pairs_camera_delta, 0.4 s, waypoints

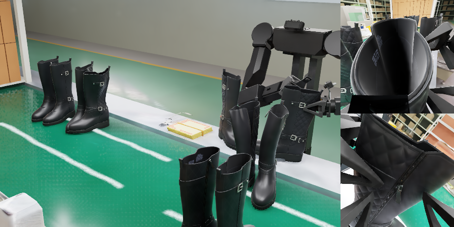R 534 -49 1630, -22 53 -82, -85 -52 -10, 74. L 563 -29 1585, -96 2 28, 26 -31 91, 50. Base. Camera 769, 0 -94 -34

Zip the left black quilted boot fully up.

R: position x=-1 y=-12 z=+5 rotation rx=-0.4 ry=+0.7 rz=+0.2 grip=+1 | L: position x=+0 y=+0 z=+0 rotation rx=+0.1 ry=+0.0 rz=+0.0 grip=-43 | base forward=+0 left=+0 turn_left=+0.0
